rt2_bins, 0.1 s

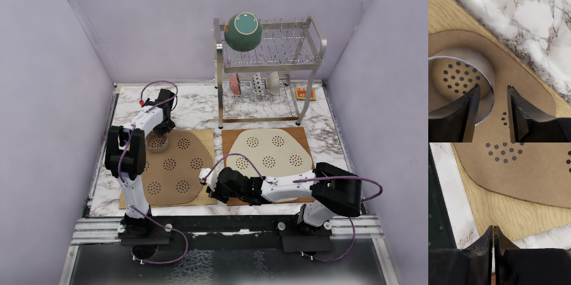R 120 53 56, 19 75 -63, 97 -25 0, 0. L 413 265 64, 34 30 -89, 67 -74 1, 37. Camera -165 40 972, 50 0 -87, -1 -100 0

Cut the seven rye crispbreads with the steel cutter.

0 128 128 128 128 128 128 255 128 128 129 121 135 127 153
